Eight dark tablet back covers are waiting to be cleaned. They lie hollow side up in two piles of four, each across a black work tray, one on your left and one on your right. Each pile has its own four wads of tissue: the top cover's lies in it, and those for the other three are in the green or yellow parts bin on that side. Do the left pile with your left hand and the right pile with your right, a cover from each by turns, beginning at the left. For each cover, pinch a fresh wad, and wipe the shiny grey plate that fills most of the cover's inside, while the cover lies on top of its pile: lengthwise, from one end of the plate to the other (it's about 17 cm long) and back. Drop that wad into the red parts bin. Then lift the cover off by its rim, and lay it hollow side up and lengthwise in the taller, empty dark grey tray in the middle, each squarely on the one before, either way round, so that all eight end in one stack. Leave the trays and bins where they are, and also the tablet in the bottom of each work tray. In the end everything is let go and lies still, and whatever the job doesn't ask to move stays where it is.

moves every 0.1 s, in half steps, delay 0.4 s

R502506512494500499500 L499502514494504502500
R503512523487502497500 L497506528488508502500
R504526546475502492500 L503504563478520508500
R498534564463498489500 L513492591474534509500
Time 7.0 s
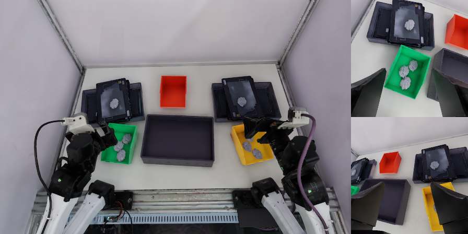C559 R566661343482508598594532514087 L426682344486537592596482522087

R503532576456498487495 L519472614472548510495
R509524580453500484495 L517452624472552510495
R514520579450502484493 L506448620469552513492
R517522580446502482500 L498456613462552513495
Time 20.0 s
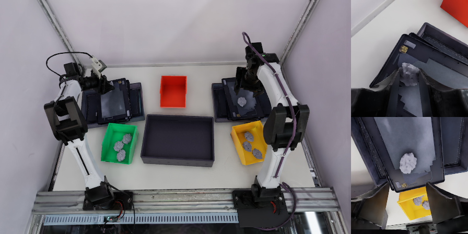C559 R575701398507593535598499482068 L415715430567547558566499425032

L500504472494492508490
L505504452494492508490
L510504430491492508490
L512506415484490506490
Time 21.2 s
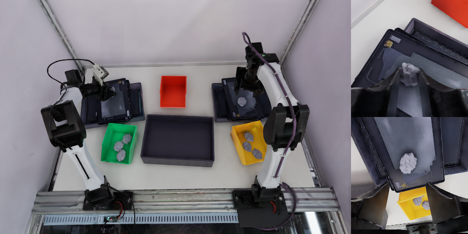C559 R575701398507593535598499482068 L420715416566546559566503425032

L510506409484492503490
L510506409484492503490
L507510414486492501490
L505514418486492501490
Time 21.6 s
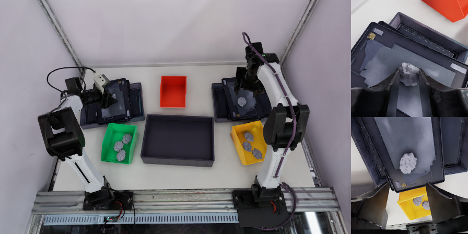C559 R575701398507593535598499482068 L423715403566547559566503425032

L503518435486492501490
L502520449486492501490
L499520462484492500490
L499518467483492498490
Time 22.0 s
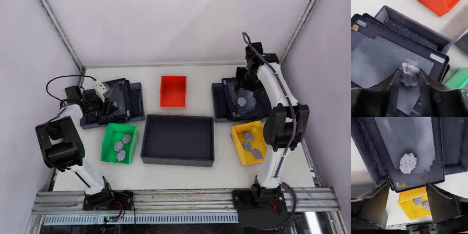C559 R575701398507593535598499482068 L425715394565547559566503425032

L499518470482492500490
L499518467480492498490
L499518467480492498490
L500518469480492498490
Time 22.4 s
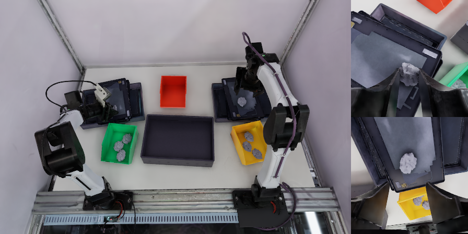C559 R575701398507593535598499482068 L425716391565546561566506425032

L499518470480494498490
L498518476480494498490
L499516480482494497490
L499516483483494498490
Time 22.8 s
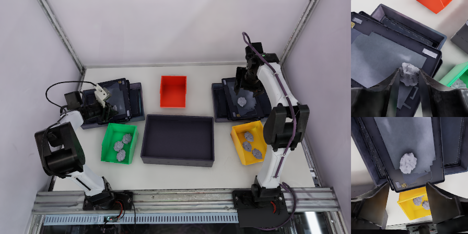C559 R575701398507593535598499482068 L425716390564546561566506425032

L499516486486496499490
L500516487486496499490
L500514487487496497490
L498514488487496497490
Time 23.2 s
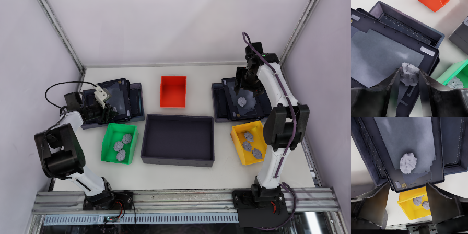C559 R575701398507593535598499482068 L425716389564548561567504426032

L498500501489498496490
L497486513491498495490
L499456540495496491490
L502426571502494490490
L511410605512486495490
L521398626520478502490
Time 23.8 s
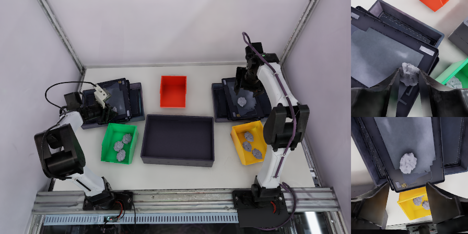C559 R575701398507593535598499482068 L425716388564550559568500427032

L546406628518470506490
L557412632518462509490
L570410632516456510490
L578404630515452511490
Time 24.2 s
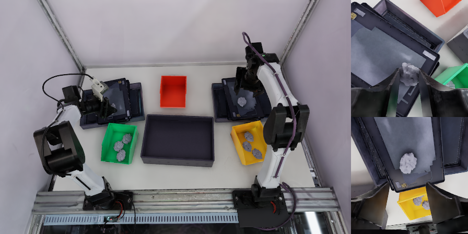C559 R575701398507593535598499482068 L425710395561552560573492433032

L606398628513454510490
L627396626510456510490
L646400621511460507490
L655408613509462505490
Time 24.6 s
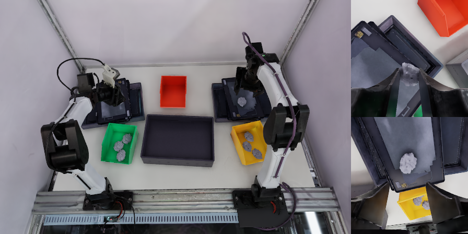C559 R575701398507593535598499482068 L440704407546559566585494447032

L662438615516470500490
L669462617520476496490
L648514604519486495490
L627550587515492496490
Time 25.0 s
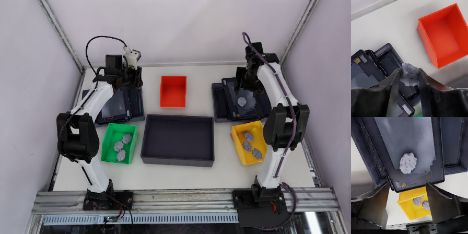C559 R575701398507593535598499482068 L461695420534562570591498458032

L586552564513496497490
L563528554516498497490
L542480548522498495522
L535442549528500490522
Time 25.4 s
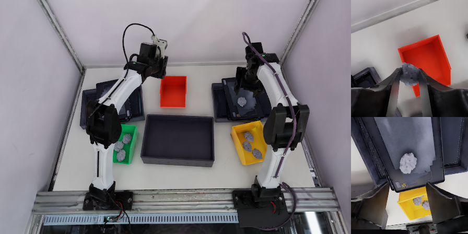C559 R575701398507593535598499482068 L485701431528565571593499463032

L529426548530500489520
L530428545530502489500
L528432544530502489500
L528434544528502490500
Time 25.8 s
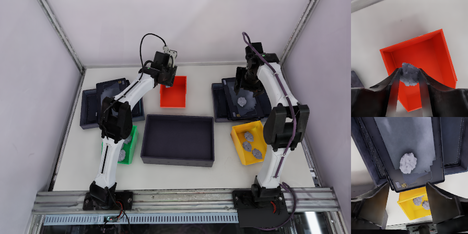C559 R575701398507593535598499482068 L488714432524570567594501465051

L529438541528502490500
L525446536524502491500
L522470526518502493500
L514488514510502497500
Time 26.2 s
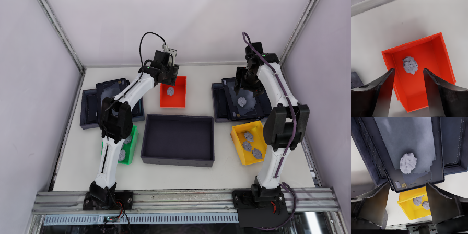C559 R575701398507593535598499482068 L489712433525569569594500466053

L509496511506502498500
L502502506
L500504503
hold
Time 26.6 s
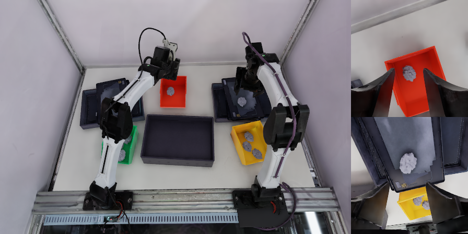C559 R575701398507593535598499482068 L491705438527561575594500466053

hold
hold
L482494491
L464490485
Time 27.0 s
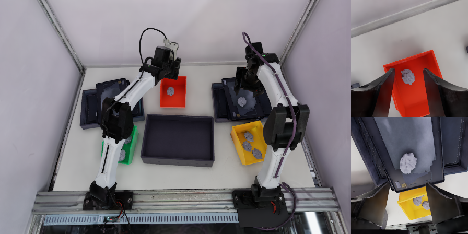C559 R575701398507593535598499482068 L492705438528559575594500465053

L418484464491492502500
L376470441483486501500
L335450432472468500500
L314438428463454499500
L311458415450444500494
L317494397436438501494
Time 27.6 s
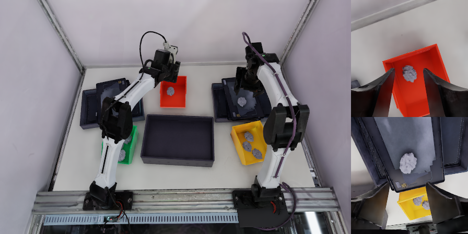C559 R575701398507593535598499482068 L487711435525565572594501467053

L323512389429438502493
L328514385429436502500
L359546398430448500500
L394588406430458500500
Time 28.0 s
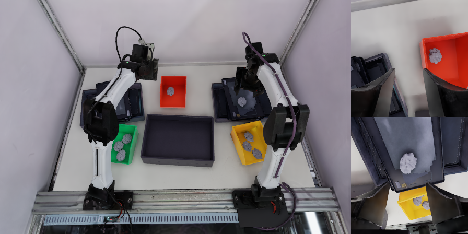C559 R575701398507593535598499482068 L456703428507578563600497492047

L444608419438474500500
L477604431448486499500
L504570448465492498500
L514540460479494497500
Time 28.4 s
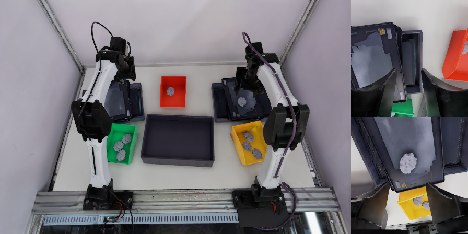C559 R575701398507593535598499482068 L434706421494590543598498518045

L519524466485494497500
L522526467487496497500
L520522468487496497500
L513520469487496497500
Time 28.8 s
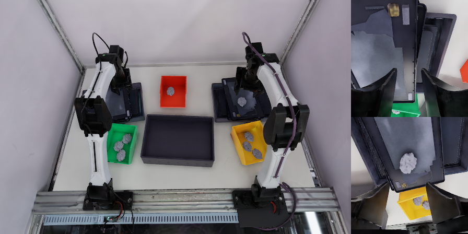C559 R575701398507593535598499482068 L432716417493595530598501521045

L507508474490496498500
L504506476492496499500
L502506475492496499500
L502506475492496499500
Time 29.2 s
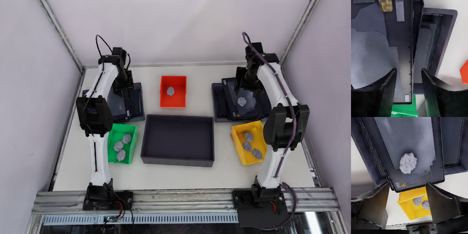C559 R575701398507593535598499482068 L435719416493596528598501521045

L504504476492496499500
L502496483494498499500
L503492485
L503494485
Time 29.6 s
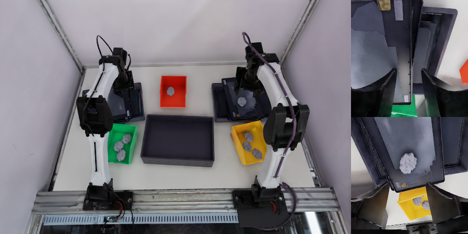C559 R575701398507593535598499482068 L435721415493596526598501522045

L503494485
L501494486
L501494489
L500492497
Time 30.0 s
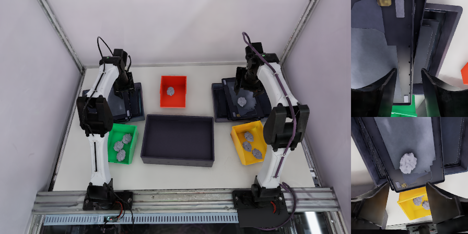C559 R575701398507593535598499482068 L435721414493596526597501523045

L500492503
L498492507
L499492511
L499492511507500499500
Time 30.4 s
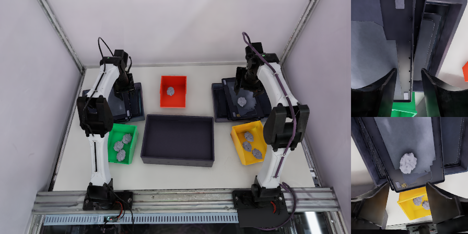C559 R575701398507593535598500482068 L435721412493597522597502523045

L499492511507500499500
L499494511
L498498510
L498504507
L498508504
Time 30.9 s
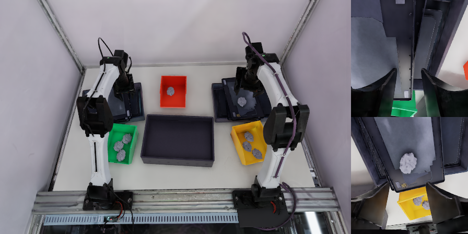C559 R575701398507593535598500482068 L435720411493597522597502523045

L498508501
L498506501
L499506498
L499504498
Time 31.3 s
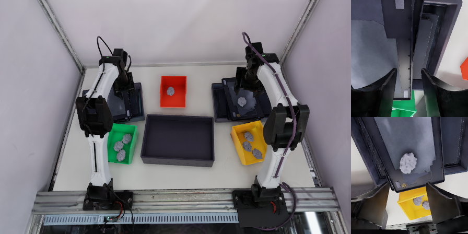C559 R575701398507593535598500482068 L436719413493597525597501523045

L499504498
hold
hold
L500506500
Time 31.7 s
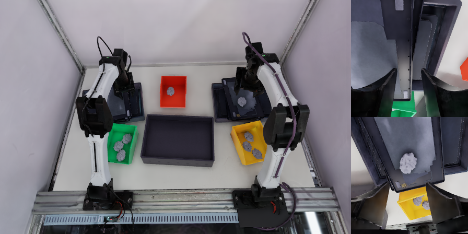C559 R575701398507593535598500482068 L436720413493597525597501523045

L500508500
L500510500
L500514500
L500516500
L500516500
L500514500
L500500500
hold
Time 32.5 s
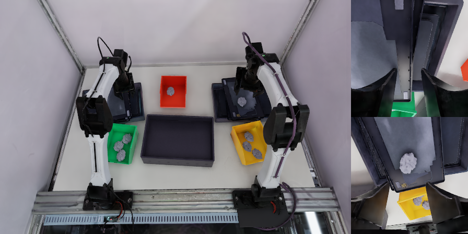C559 R575701398507593535598500482068 L436721412493597525597501523045

hold
hold
R500508503498506501500 L500500500500500500460
R499518506498514501500 L500500500500500500460
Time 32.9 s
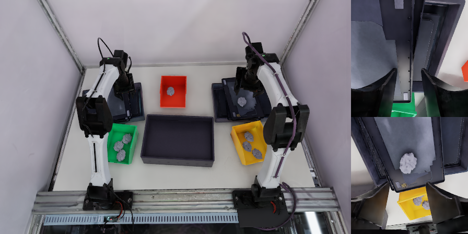C559 R575701398507593535598500482068 L436721412493597525597501523045

R502540512494528502500 L500500500500500500467
R504564517491540502500
R507580521488538502500
R509588521487530500500
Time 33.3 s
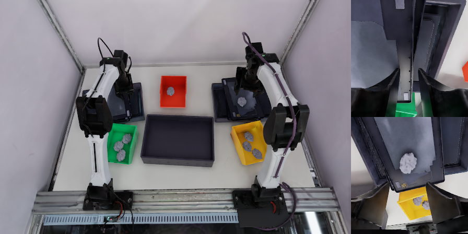C559 R575701398507593535598500481068 L436721413494597525597500523004

R511576517489520499500
R513560515493512498500
R514550514497510497500 L497492500
R515546511497508497500 L497484500
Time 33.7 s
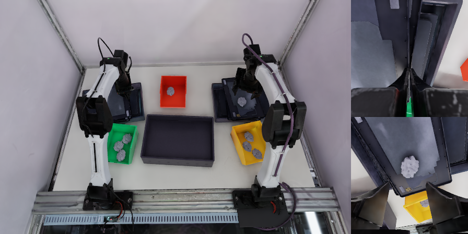C559 R574709400509595530595502468068 L436721413494597525597500522003

R515544509497506497500 L497460500
R516542510497506497500 L498438501
R515536509496506495500 L498436504
R512532505496506495500 L497452497
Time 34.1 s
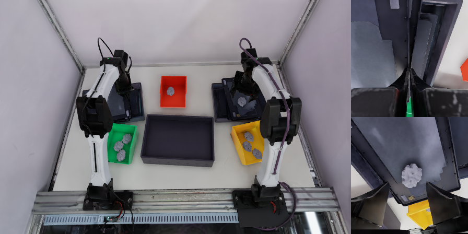C559 R574715402509595529594502465068 L436721412494597525597500523003

R513528503496506495500 L495490488490500503498
R513522503496504495500 L494514484487500503498
R513522500496504495500 L495522488488500502498
R513520500496504495500 L496518493491500502498
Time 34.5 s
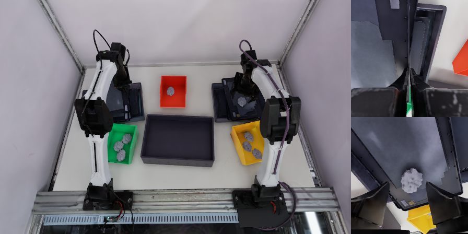C559 R574717403509595529593502464068 L436708415495595531597498523003

R513520500496504495500 L497516497494500502498
R510516500496504498500 L500514500
R507510499 L498512501
L498506504
